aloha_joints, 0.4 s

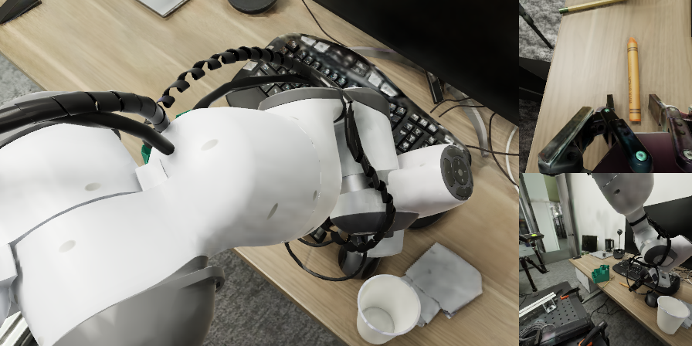R joints -21 52 9 -90 24 122 48, 625 -37 22, -14 52 -84, 98 21 -3, 48. Camera 257 -294 873, 37 37 -85, 71 -70 0
[-0.367, 0.899, 0.165, -1.563, 0.411, 2.136, 0.837, 0.55]

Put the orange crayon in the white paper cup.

[-0.369, 0.910, 0.173, -1.566, 0.427, 2.169, 0.820, 0.55]
